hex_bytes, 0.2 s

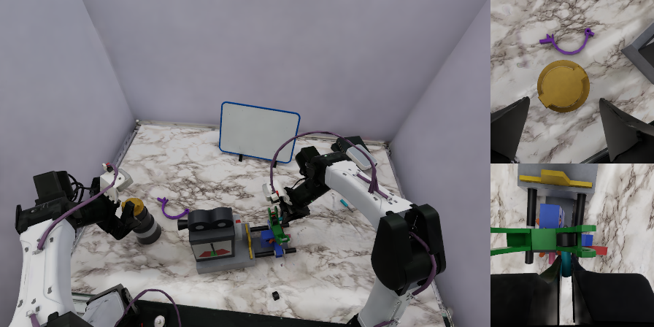R 135 691 354, -63 76 -19, -27 2 96, 10. L -306 637 337, 45 64 63, 81 0 -59, 87. Camera 810, 2 78 63, 100 -3 0

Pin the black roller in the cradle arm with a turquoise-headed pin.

8038058028017FB808FFF800800800800800800015
